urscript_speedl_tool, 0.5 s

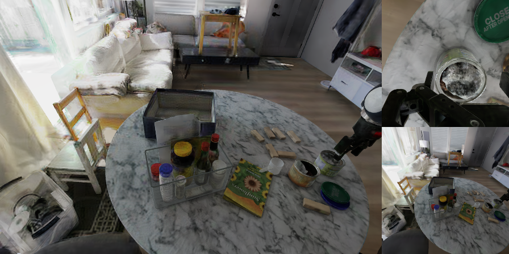R 578 467 454, -1 100 0, -95 -1 -31, 87. Camera 566, 3 62 78, 100 -5 0

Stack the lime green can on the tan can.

speedl(in_tool([-0.013, 0.000, 0.070, 0.00, 0.00, 0.00]), a=5)
rq_move(0)
